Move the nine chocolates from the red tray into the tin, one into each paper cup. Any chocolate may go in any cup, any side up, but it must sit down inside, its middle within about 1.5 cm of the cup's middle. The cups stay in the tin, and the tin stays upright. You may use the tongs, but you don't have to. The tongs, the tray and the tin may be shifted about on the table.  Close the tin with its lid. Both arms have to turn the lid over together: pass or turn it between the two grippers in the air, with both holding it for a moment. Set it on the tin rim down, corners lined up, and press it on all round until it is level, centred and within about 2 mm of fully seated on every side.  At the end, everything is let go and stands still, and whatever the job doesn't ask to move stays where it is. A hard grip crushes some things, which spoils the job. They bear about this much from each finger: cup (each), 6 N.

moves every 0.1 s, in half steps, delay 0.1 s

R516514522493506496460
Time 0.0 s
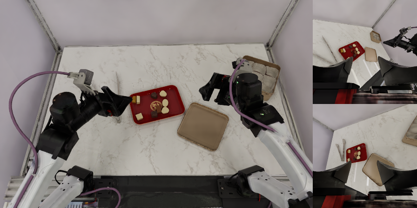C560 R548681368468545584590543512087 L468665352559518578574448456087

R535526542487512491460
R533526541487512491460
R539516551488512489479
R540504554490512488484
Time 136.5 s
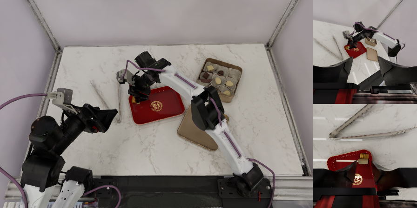C560 R473729391434575497494500600049 L458662338551513585577450461087

R503502504
R504504502
R502504501
R500504500
R501516498499502497500
R504526496497502496500
R504534496496502496500
R506536496496502496500
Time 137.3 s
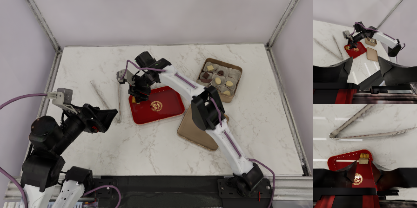C560 R474731390435576496494501600049 L458662338551513585577450461087

R502532501
R503536499497502496500
R503540499
R500538500497502496500
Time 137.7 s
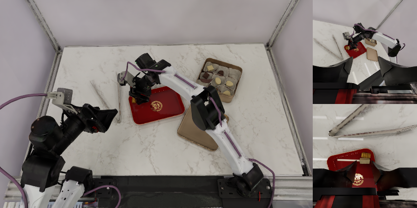C560 R474732389436577495494502600049 L458662338551513585577450461087

R501538503
R500532504
R500532504
R501534503
R501534503
R501534503
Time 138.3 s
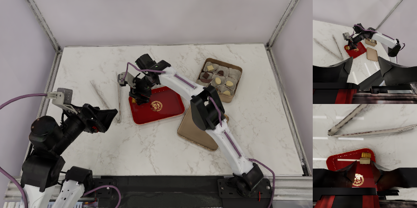C560 R474733389436577495494502600049 L458662338551513585577450461087

R502532501
R502528501
R501524498
R501522498495500497500
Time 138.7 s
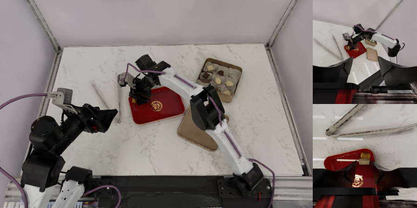C560 R474735390436577496495501600049 L458662338551513585577450461087

R502520496495500497500
R501510498
R501504498
R501504498
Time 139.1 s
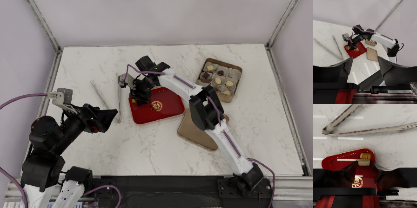C560 R474736390436577495495502600049 L458662338551513585577450461087

R503504495
R503504495
R503504495
R503504495
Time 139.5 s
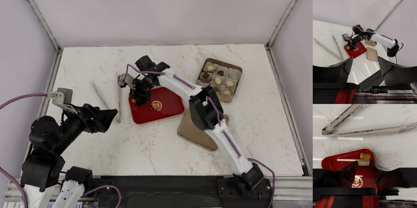C560 R474736390436577495495502600049 L458662338551513585577450461087

R503504495
R503504495
R503502495
R503502495
R503504495
R503504495
R503502495
R503504495
R503502495498500499471
R503502495498500499471
